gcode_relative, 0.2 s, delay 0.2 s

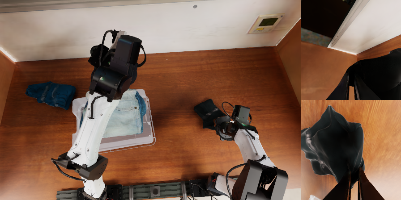R 267 -319 54, 34 8 -94, -92 -17 -34, 10. L 455 178 451, 73 61 -31, 6 -51 -86, 9. Camera 59 13 955, 38 -1 -92, -6 -100 -1

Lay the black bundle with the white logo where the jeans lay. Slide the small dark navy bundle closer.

T1 G91 G1 X2.7 Y29.0 Z-1.9 A0.0 B0.3 C-1.2 S0.0
T2 G91 G1 X-14.3 Y24.8 Z1.5 A0.1 B-0.1 C3.8 S0.0
